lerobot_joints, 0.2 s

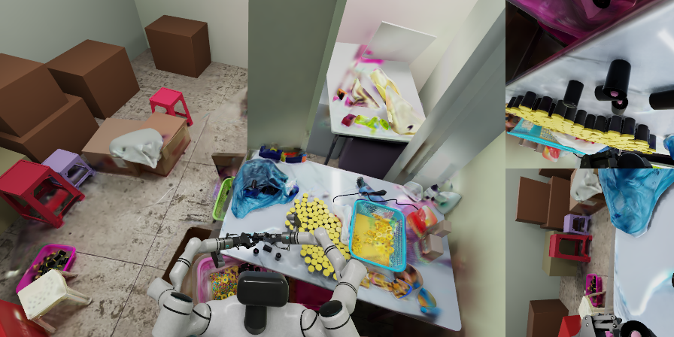R joints 42 95 -125 -47 -48 -56 164, 405 -11 133, 16 87 -47, 1 -48 -88, 29. L joints -22 -109 103 65 79 52 70, 398 7 126, 34 -85 -40, 85 46 -25, 28. Camera -114 29 1328, 63 1 -78, 5 -100 3
{"right_j1.pos": 42.2, "right_j2.pos": 95.1, "right_j3.pos": -124.6, "right_j4.pos": -47.0, "right_j5.pos": -48.1, "right_j6.pos": -55.7, "right_j7.pos": 164.3, "right_grip.pos": 45, "left_j1.pos": -22.3, "left_j2.pos": -108.6, "left_j3.pos": 102.7, "left_j4.pos": 65.4, "left_j5.pos": 79.0, "left_j6.pos": 51.6, "left_j7.pos": 70.5, "left_grip.pos": 44}

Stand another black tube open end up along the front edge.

{"right_j1.pos": 42.0, "right_j2.pos": 95.2, "right_j3.pos": -124.6, "right_j4.pos": -47.2, "right_j5.pos": -48.0, "right_j6.pos": -55.7, "right_j7.pos": 164.1, "right_grip.pos": 0, "left_j1.pos": -22.3, "left_j2.pos": -108.6, "left_j3.pos": 102.8, "left_j4.pos": 65.4, "left_j5.pos": 79.1, "left_j6.pos": 51.7, "left_j7.pos": 70.6, "left_grip.pos": 0}
